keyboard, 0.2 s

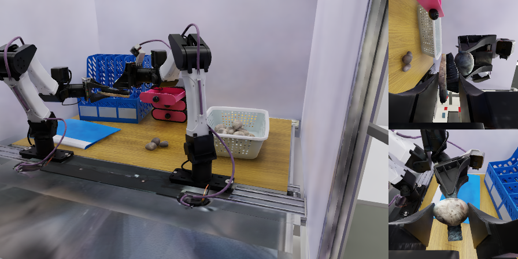R -305 249 1160, -98 0 20, 20 7 98, 57. L -363 287 1172, 96 2 27, 2 -100 2, 33. Camera 493, 0 36 93, 100 0 0

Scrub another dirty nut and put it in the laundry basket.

R> d34 r9 s3 e4 l1 x41 L> x33
